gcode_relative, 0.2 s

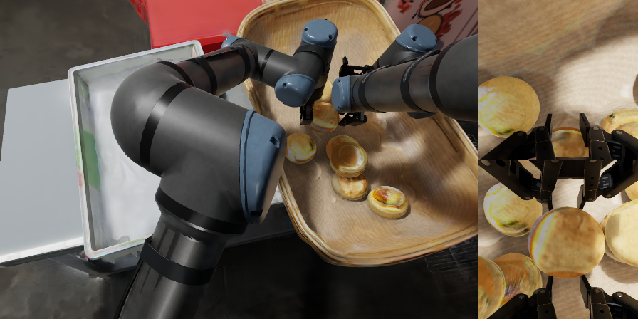R 621 -317 68, 1 27 -96, 100 -8 -1, 38. L 631 -205 61, -2 -5 -100, 100 -8 -1, 39. Camera 72 -11 894, 45 0 -89, -2 -100 -1

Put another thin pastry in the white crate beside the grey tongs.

T1 G91 G1 X0.4 Y6.0 Z11.0 A0.0 B0.0 C0.0 S38.2
T2 G91 G1 X1.2 Y6.1 Z10.3 A0.0 B0.0 C0.0 S38.6
